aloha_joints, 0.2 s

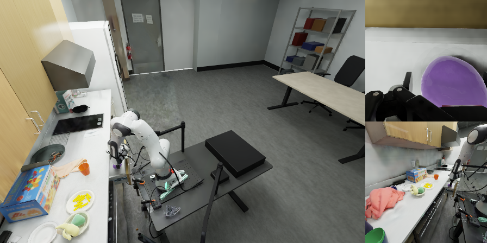R joints -36 29 -16 -142 -1 177 -36, 278 -414 73, -1 -19 -98, 21 96 -19, 88. Camera 318 881 1377, -40 -71 -58, -87 49 0
[-0.629, 0.498, -0.287, -2.473, -0.026, 3.097, -0.633, 0.99]

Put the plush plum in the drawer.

[-0.398, 0.365, -0.460, -2.561, -0.063, 3.021, -0.528, 1.00]
